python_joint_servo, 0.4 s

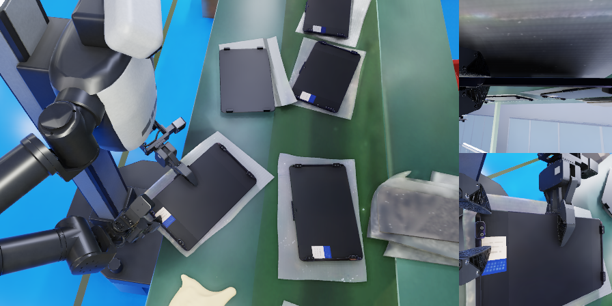R joints 82 -56 -20 -140 -25 16 25, 93 -182 65, 19 65 -73, 79 -54 -28, 46. L joints 40 17 -40 -106 78 -13 -13, 201 -60 45, 79 -55 -27, 22 -15 96, 8. Camera 404 -660 1242, -7 52 -85, 99 14 0
right.servo_j([1.440, -0.978, -0.349, -2.451, -0.438, 0.276, 0.429])
right.gripper.move(0.046)
left.servo_j([0.691, 0.297, -0.704, -1.855, 1.367, -0.230, -0.220])
left.gripper.move(0.008)

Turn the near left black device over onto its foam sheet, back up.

right.servo_j([1.544, -0.892, -0.474, -2.485, -0.405, 0.249, 0.510])
left.servo_j([0.678, 0.312, -0.727, -1.854, 1.381, -0.254, -0.218])
left.gripper.move(0.000)
